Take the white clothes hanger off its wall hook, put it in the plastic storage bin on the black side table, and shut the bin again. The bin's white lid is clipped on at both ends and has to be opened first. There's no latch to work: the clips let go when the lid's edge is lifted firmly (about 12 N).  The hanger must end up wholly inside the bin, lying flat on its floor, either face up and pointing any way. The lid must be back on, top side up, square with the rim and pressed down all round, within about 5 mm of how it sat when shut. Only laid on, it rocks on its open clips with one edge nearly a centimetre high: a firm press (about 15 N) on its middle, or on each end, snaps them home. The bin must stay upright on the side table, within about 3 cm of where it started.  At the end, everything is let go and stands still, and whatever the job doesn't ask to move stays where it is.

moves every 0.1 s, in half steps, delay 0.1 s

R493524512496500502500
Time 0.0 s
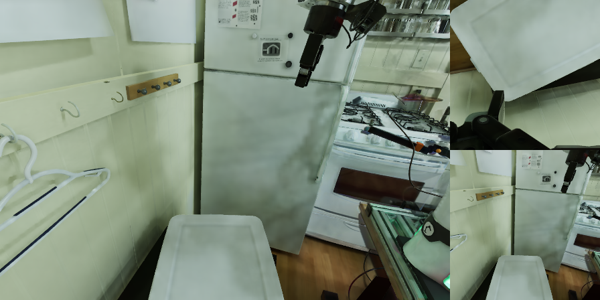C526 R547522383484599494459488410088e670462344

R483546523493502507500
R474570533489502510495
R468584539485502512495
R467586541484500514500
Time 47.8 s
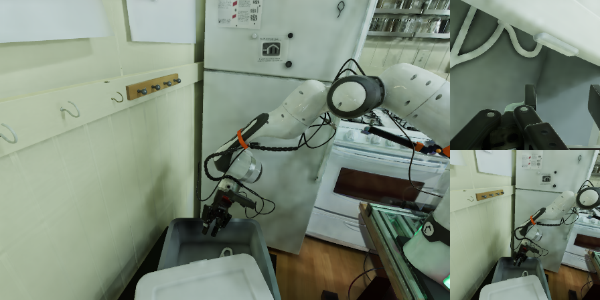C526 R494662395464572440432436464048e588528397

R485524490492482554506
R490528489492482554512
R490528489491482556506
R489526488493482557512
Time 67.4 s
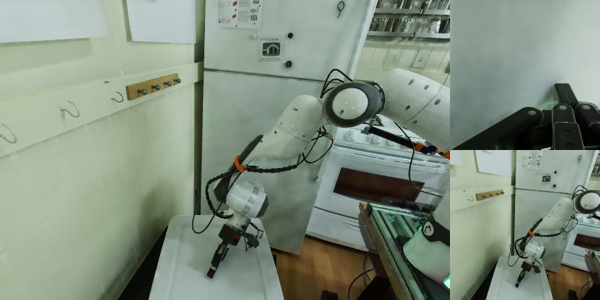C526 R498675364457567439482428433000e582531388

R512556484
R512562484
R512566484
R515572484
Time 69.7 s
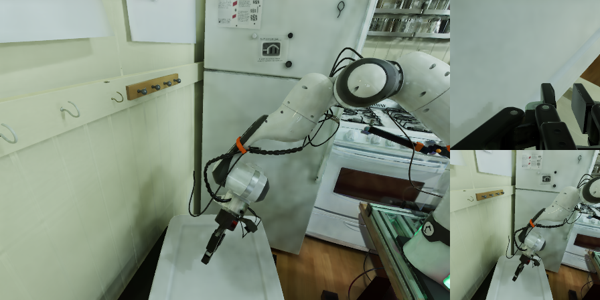C526 R494658364456566440485428432020e584518387

R613366479495504492539
R598392479495502492540
R594398479495502492540
R589404476494500494533
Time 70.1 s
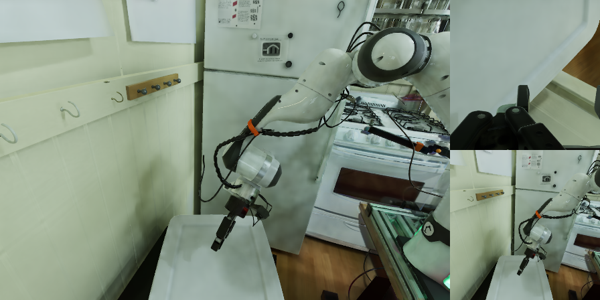C526 R502643366456568441484430431059e592502386

R573426470493502493524
R559444471493502493516
R547462471492502495507
R540472471492502495500
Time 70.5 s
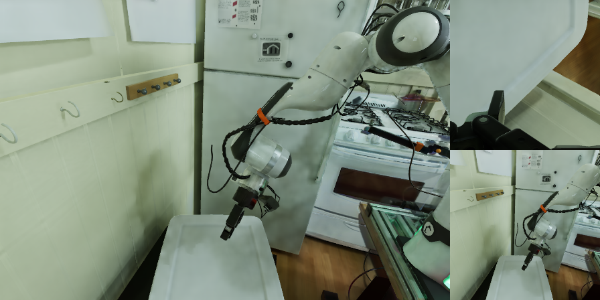C526 R507635366456568441484430431088e596494384

R536478473492502495500
R532478475493502496500
R530480479495502497500
R524484484
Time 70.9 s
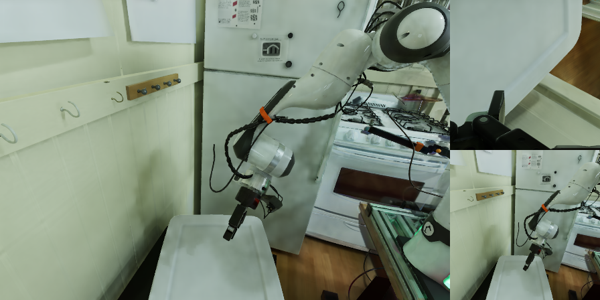C526 R510633364457568440483429432088e598492383

R516490489
R508498495
hold
R497504501
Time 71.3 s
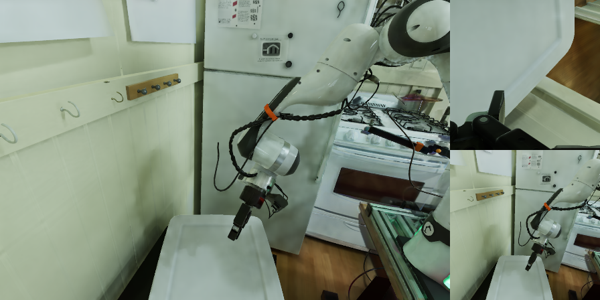C526 R513631362457567440482428433088e600489382

R494506501
R494506501
R494506501
R494506501
R494506501
R494506501
R494506501
R494506501
R494504501
R494504501
R496502502
hold
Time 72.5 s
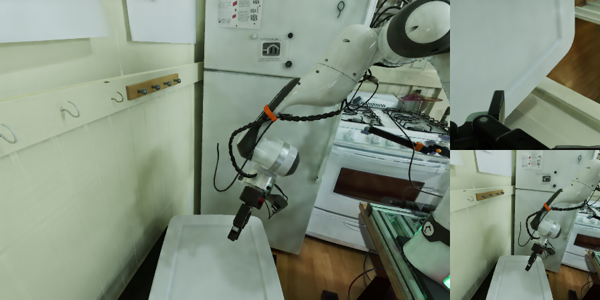C526 R513632362457567440481428433088e600489383

hold
hold
hold
hold
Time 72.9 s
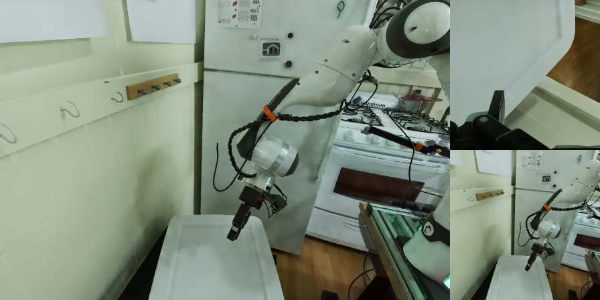C526 R512632362457567440481428433088e599490383

hold
hold
hold
hold
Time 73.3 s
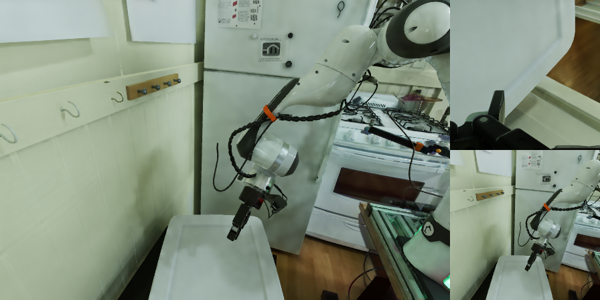C526 R512632362457567440481428433088e599490383

hold
hold
hold
hold
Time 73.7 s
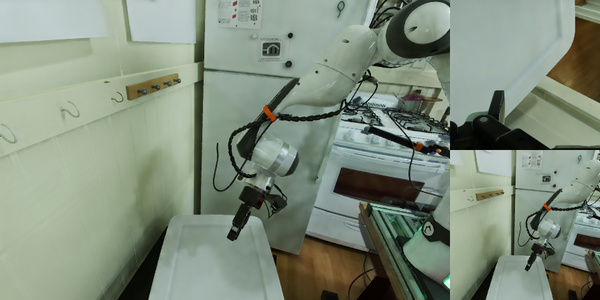C526 R512632362457567440482428433088e599490383

hold
hold
hold
hold
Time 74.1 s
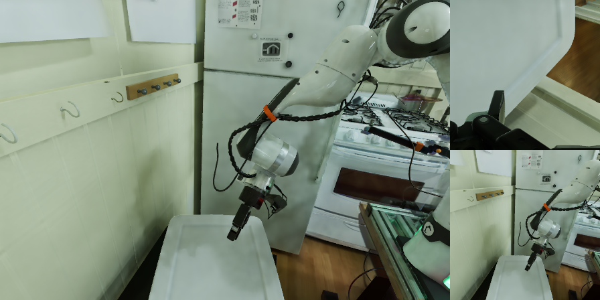C526 R512632362457567440482428433088e599490383

done
